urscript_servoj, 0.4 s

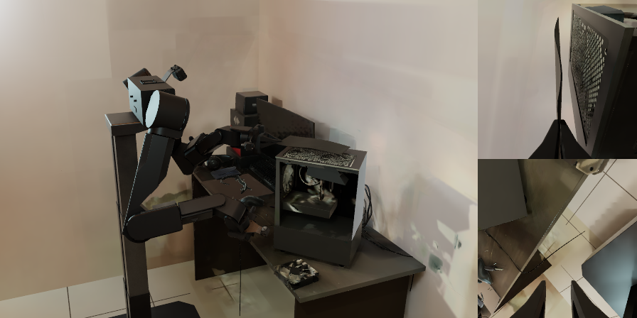R joints 20 13 -14 -116 -59 -43 65, 254 -289 135, 47 33 -82, -67 -47 -58, 21. L joints 29 0 -49 110 -62 -36 -21, 431 -144 424, 76 -65 0, -1 -1 -100, 1. Camera -334 -1645 967, 35 87 -34, 93 -37 0
servoj([0.3544, 0.2287, -0.2511, -2.0229, -1.0282, -0.7543, 1.1342]) # right
rq_move(203) # right
servoj([0.5002, -0.0029, -0.8468, 1.9132, -1.0905, -0.6296, -0.3717]) # left
rq_move(252) # left

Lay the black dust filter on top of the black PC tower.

rq_move(204) # right
servoj([0.5029, -0.0101, -0.8547, 1.9104, -1.0922, -0.6324, -0.3747]) # left
rq_move(255) # left
